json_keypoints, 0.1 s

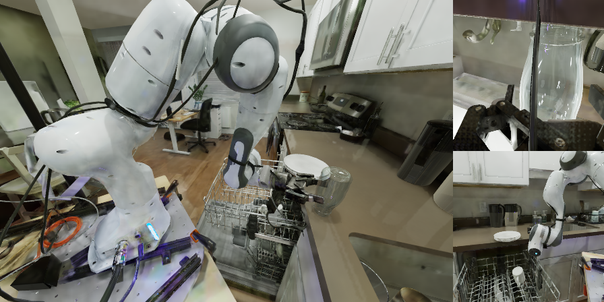R 489 -324 83, 26 -95 19, 96 27 -1, 88. Camera 27 -416 404, 52 72 -45, 81 -59 0
{"arm": {"points": [457.6, -210.5, 59.8, 436.8, -338.3, 83.5, 541.1, -309.6, 82.7]}}

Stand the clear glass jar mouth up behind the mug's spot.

{"arm": {"points": [463.0, -230.3, 59.5, 440.5, -358.4, 80.1, 545.2, -331.1, 80.0]}}
